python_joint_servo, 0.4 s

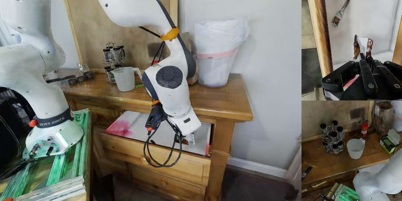R joints -31 27 7 -134 66 158 -42, 479 -167 -82, 31 33 -89, 61 65 45, 11. Camera 220 -598 344, 26 85 -46, 94 -33 -9
arm.servo_j([-0.541, 0.464, 0.129, -2.336, 1.146, 2.751, -0.741])
arm.gripper.move(0.011)

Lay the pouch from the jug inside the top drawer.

arm.servo_j([-0.506, 0.767, 0.218, -2.110, 1.270, 2.883, -0.833])
arm.gripper.move(0.010)
